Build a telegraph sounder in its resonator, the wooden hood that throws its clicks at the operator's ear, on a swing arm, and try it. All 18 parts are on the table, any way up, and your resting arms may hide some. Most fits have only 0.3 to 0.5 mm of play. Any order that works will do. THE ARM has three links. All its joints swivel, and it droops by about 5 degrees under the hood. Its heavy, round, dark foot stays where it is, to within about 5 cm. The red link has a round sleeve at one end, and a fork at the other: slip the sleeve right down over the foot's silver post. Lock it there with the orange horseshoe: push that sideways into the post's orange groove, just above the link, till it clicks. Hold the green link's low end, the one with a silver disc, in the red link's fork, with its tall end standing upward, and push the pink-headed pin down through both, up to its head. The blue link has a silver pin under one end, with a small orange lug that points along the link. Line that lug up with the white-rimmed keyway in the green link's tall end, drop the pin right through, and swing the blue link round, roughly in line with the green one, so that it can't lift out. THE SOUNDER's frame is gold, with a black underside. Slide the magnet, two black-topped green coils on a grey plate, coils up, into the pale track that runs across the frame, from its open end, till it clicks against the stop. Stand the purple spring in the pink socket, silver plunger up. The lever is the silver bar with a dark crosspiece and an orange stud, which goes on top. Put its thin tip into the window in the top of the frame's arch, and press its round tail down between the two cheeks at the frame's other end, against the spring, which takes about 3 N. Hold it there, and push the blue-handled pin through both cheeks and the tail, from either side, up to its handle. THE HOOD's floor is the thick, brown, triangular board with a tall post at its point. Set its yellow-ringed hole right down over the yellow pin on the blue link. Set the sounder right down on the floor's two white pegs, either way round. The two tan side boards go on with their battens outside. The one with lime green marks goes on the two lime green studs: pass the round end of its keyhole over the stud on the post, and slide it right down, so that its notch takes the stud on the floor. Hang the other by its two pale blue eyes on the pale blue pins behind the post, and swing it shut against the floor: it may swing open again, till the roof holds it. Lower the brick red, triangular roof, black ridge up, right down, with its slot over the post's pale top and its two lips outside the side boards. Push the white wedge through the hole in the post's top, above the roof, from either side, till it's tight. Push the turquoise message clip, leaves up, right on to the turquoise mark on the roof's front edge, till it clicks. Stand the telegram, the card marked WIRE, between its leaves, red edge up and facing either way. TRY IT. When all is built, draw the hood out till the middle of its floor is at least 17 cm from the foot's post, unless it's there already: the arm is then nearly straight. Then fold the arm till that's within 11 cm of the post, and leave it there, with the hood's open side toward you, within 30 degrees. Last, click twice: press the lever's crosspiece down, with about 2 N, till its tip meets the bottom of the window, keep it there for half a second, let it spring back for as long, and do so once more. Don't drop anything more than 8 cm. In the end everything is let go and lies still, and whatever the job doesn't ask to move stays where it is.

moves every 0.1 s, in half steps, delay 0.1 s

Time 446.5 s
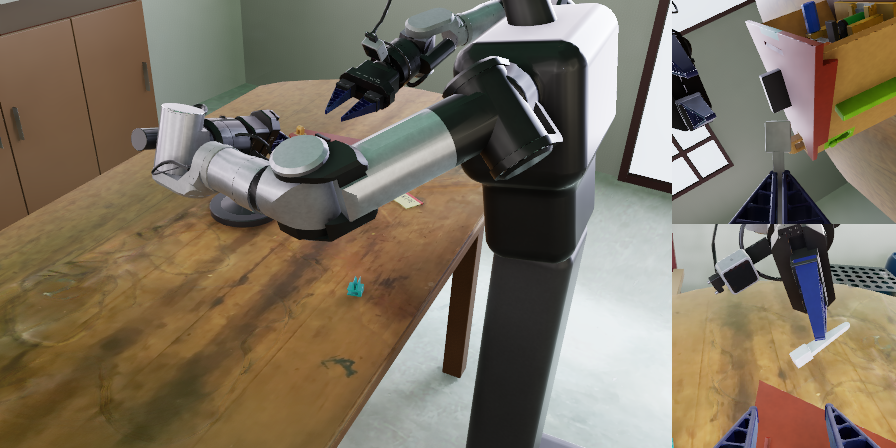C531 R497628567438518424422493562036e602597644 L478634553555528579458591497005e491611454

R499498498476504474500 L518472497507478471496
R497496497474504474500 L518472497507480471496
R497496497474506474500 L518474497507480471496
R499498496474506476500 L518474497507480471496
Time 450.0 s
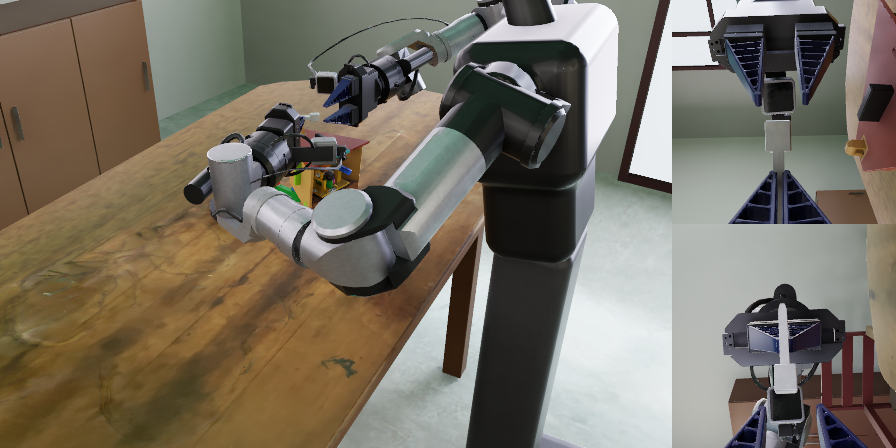C531 R493624557439501421501600501029e590602642 L485624552537500593501600500006e505619436

R488496484498502499500
R489500488
R491498487
R491498487
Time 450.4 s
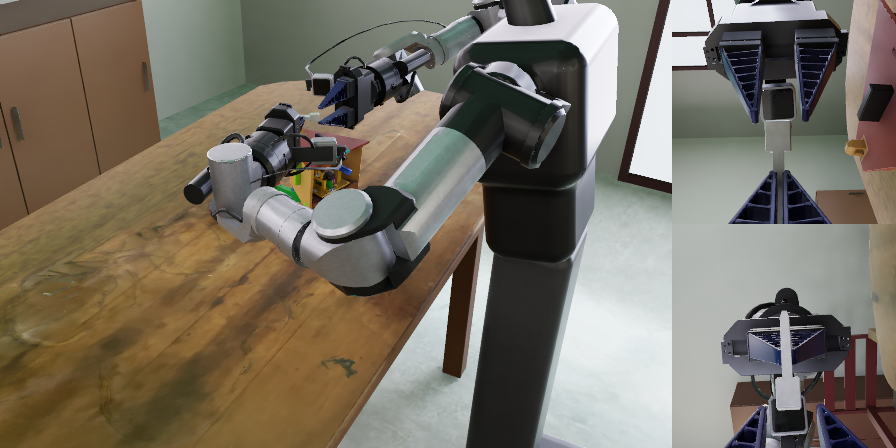C531 R491624554438501421501600500029e588603641 L485624552537500593501600500006e505619436

R489498488
R490498491
R495500494
hold
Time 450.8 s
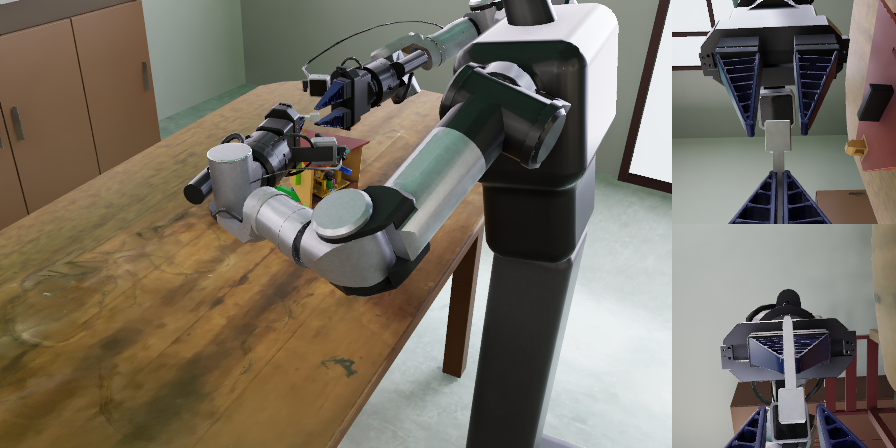C531 R489624553438501421501600500029e586604640 L485624552537500593501600500006e505619436

R499502498500500500472
R499500498500500500472
R500500500500500500486
R500500500500500500488
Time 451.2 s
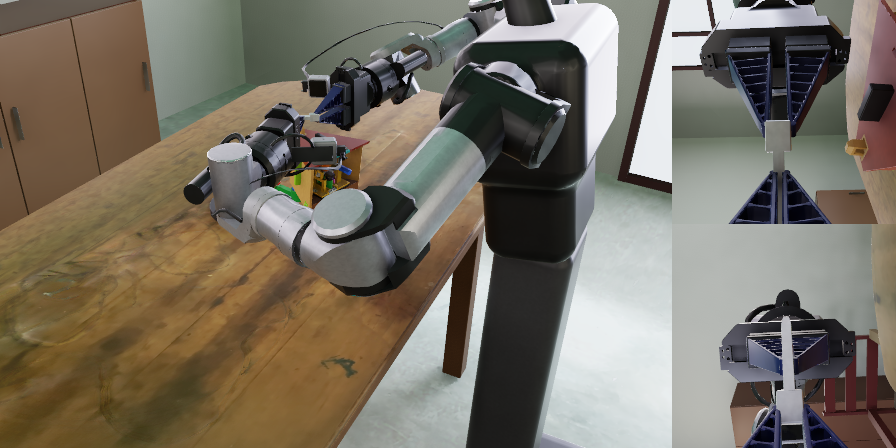C531 R489624553438501421501600500013e586604640 L484624552537500593501600500005e505619436

R500500500500500500488
R500500500500500500488
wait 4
L500500500500500500514
L500500500500500500512
L500500500500500500508
hold
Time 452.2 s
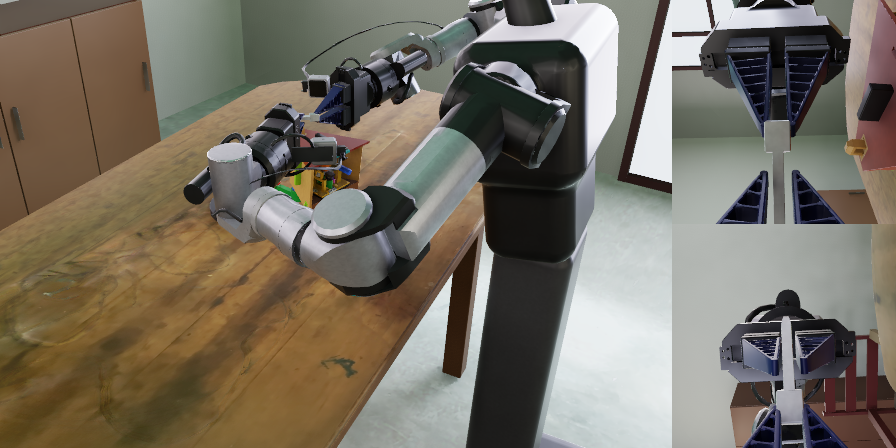C531 R489624553438501421501600500013e586604640 L484624552537500593501600500016e505619436

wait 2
L492500479
L483500458
L474504461500498508500
L476506474497500516500
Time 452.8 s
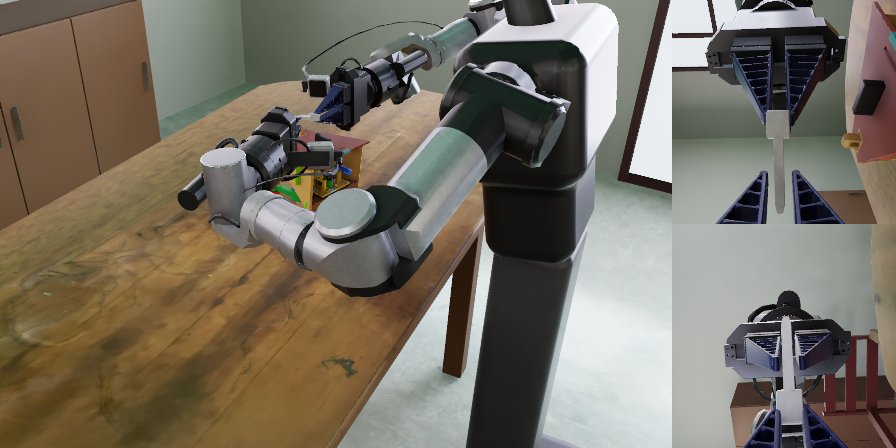C531 R489624553438501421501600500013e586603641 L482624546537500593499600500016e506618435

R507500511515502506490 L485506495496502526500
R517502522530502513490 L492502512496502534500
R522500525535500517490 L498502520495504536500
R522500525533498516490 L500502521495508536500
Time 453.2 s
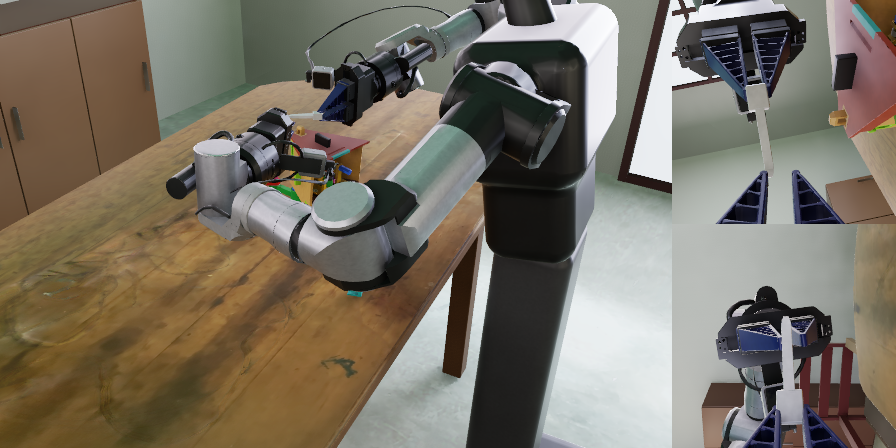C531 R492624556437509423493598517013e589597642 L480626547537512592476597497016e504615436

R517502526533498514490 L498502522495508536500
R515506527535498515490 L498502520495508536500
R512508529533496514490 L498502520495510536505
R508510529533494514490 L498502520495512536505e481494523
